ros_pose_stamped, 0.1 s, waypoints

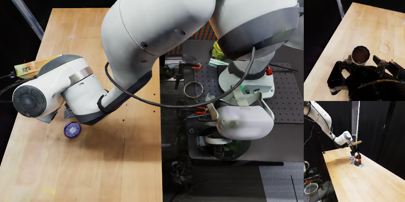R 661 116 111, 23 -57 -79, -93 -38 0, 88. Camera 315 471 743, 4 -45 -89, -100 -7 -1
pose: {position: {x: 0.6606, y: 0.1163, z: 0.1114}, orientation: {x: 0.785, y: -0.527, z: 0.271, w: 0.181}}
gripper: {position: 0.0876}

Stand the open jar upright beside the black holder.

pose: {position: {x: 0.6682, y: 0.1104, z: 0.0900}, orientation: {x: 0.785, y: -0.529, z: 0.266, w: 0.182}}
